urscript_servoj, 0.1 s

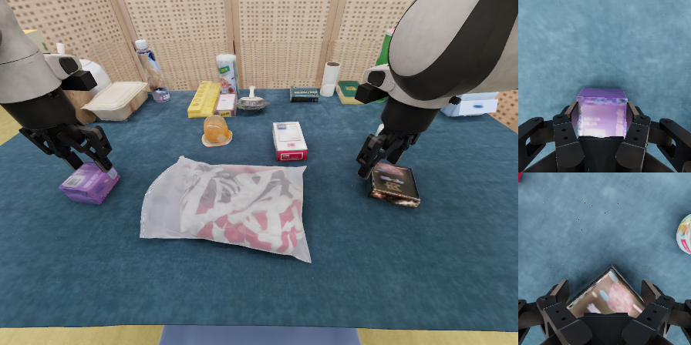R joints -23 14 18 -150 -12 162 -68, 424 -264 27, -1 1 -100, 48 -88 -1, 85. L joints 12 8 -1 -151 2 161 -30, 426 336 54, 2 2 -100, -11 -99 -2, 54. Camera 113 -12 337, 70 0 -71, -1 -100 -2
servoj([-0.3951, 0.2367, 0.3129, -2.6237, -0.2083, 2.8294, -1.1788]) # right
rq_move(1) # right
servoj([0.2095, 0.1430, -0.0116, -2.6363, 0.0395, 2.8029, -0.5149]) # left
rq_move(94) # left

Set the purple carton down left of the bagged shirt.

servoj([-0.3992, 0.1121, 0.3781, -2.6326, -0.1055, 2.7313, -1.1607]) # right
servoj([0.2271, 0.1135, -0.0198, -2.6799, 0.0073, 2.7883, -0.4689]) # left
rq_move(214) # left
